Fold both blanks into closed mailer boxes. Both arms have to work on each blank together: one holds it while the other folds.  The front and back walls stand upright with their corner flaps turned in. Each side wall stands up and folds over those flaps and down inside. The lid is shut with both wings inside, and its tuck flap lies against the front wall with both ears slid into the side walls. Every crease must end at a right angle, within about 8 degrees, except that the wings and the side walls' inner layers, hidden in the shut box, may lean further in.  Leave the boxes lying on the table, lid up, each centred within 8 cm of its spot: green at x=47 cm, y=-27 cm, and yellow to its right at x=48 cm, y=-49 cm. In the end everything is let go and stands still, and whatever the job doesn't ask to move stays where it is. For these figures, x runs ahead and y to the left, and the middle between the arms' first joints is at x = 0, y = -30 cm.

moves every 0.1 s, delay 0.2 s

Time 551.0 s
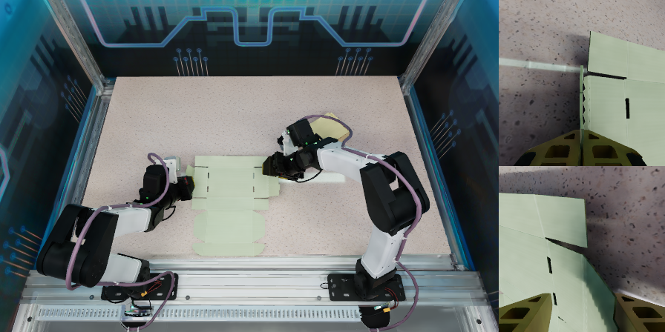C561 R516727371443581516582557508040 L455732369537560571590457490001

R494501502
R498502503502500499485
R501503503502500499485
R504505503502500499480
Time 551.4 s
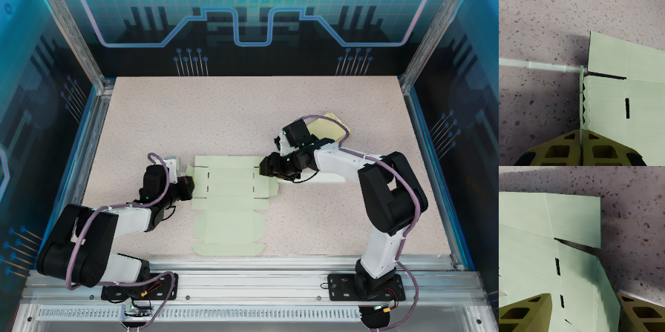C561 R515728371443580517582557508036 L455732369537560571590457490001

R505506503502500499487
R507507502502500499482
R508508501502499499487
R506508499
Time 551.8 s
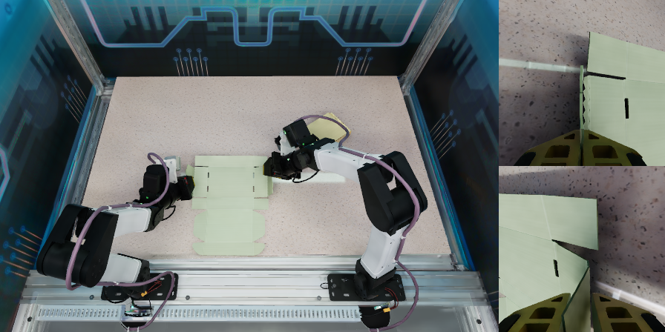C561 R515728372443580517582557507008 L455732369537560571590457490001

R505508498
R505508497 L500502498
R505508497 L500502498
R504507497 L500502499
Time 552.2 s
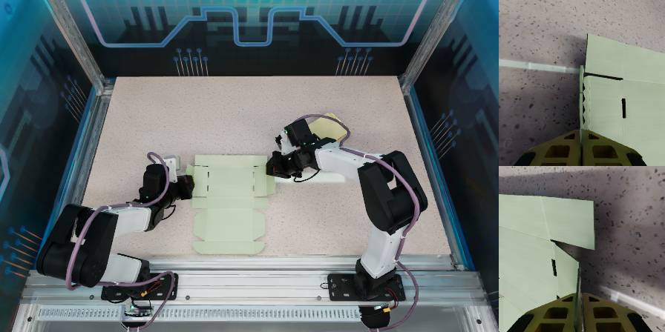C561 R516728372443580518582556509001 L455731370537559572589456490001

R502504497 L499502499
R501502498 L499502499
R501502498 L498502499
R501501498 L498502499
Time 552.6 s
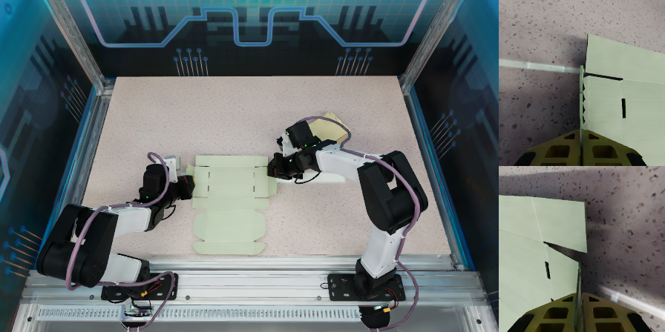C561 R517730372443580518582556509000 L455731369537559571589456490001

R501501498 L498502499
R501501498 L499502499
R500501498 L499502499
R500501498 L499502499
L499502499
R500501498 L499502499
L499502499
L499502499
L499502499
L499502499500499500526
L499502499500499500526
L499502499500500500517
L500502499
hold
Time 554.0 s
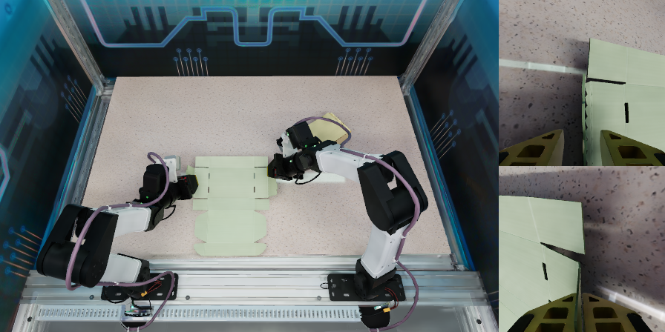C561 R517730372443580518582556510000 L455731369537559572589456490025

hold
hold
hold
L501500500499500500500
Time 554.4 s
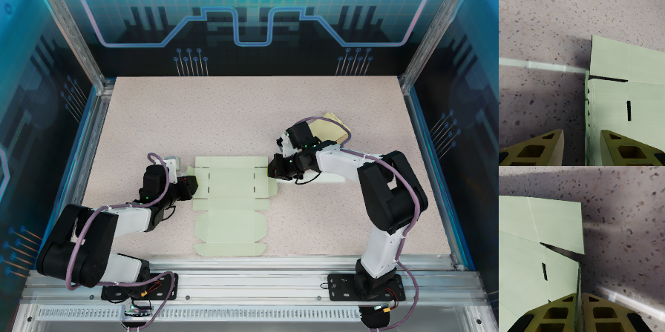C561 R517730372443580518582556510000 L455732369537560571590457490025

L500502498
L496497490497500500500
L492491481497500500500
L490487472496501501500
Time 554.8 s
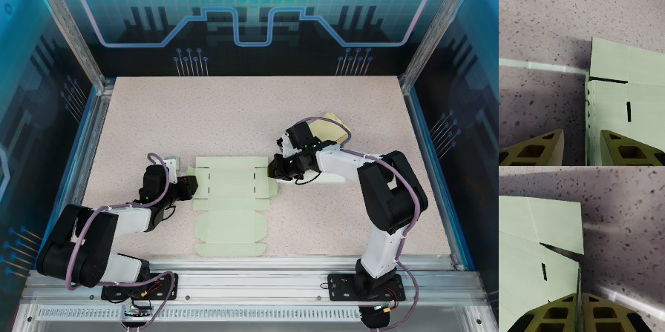C561 R517730371444581518583556510000 L455732369537560571590457490025

L489487467494502501500
R500498502 L496493481478506500514
R500498502 L502498495462510499514
R499498501 L509491512454513498507
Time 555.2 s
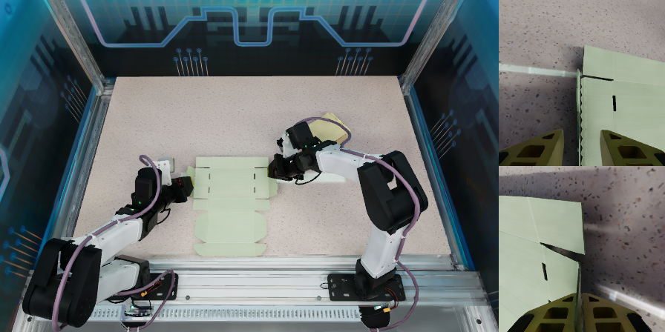C561 R517730371444581518583556509000 L452724363537559572589456490032

R499498501 L513484516454515496500
R499499501 L513492507454519494505
R500499502 L511501502454521492505
R499498501 L509508501455522491500
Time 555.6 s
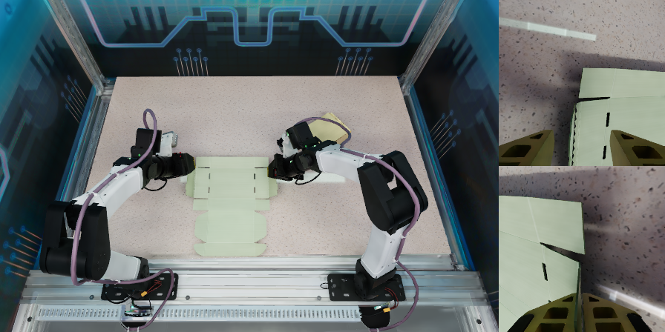C561 R517730371444581518583556509000 L454719379542580542589454498041

L509506503456522490500
L510508497466517491500
R499499501 L510512490474512492500
R499499501 L509518479477508493500
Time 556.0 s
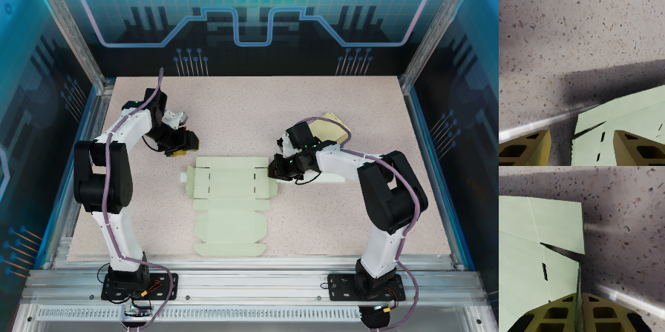C561 R517730371444581518583556509000 L455723391549587509587451497043

L509520485480507494500
L508512488485505494500
L507502486488503495500
L506493484490501495500
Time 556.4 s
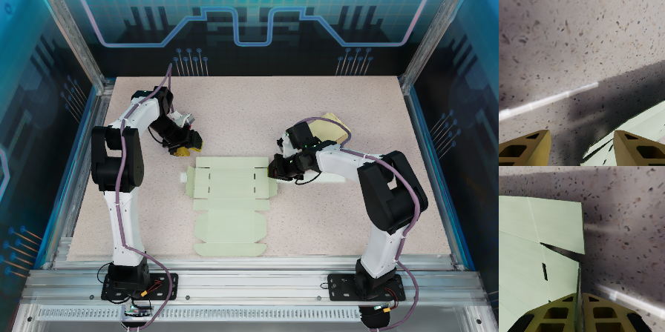C561 R517730371444581518583556509000 L457731392551586492586449497043

L506491486491501495500
L505491486491501495500
L505492486491501495500
L505494486491500496500
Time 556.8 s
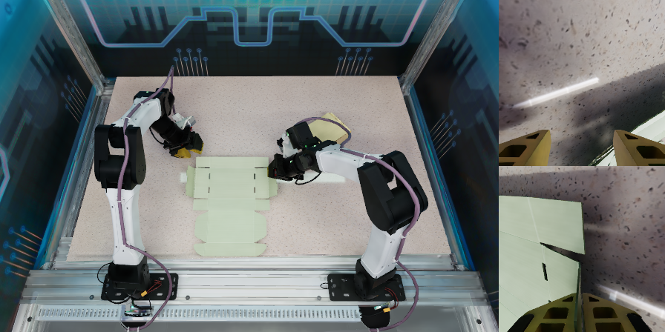C561 R517730371444581518583556509000 L457732392552585490585448497043

L503499485491500498500
L501501487493500499500
L500500492495500500500
L500499496
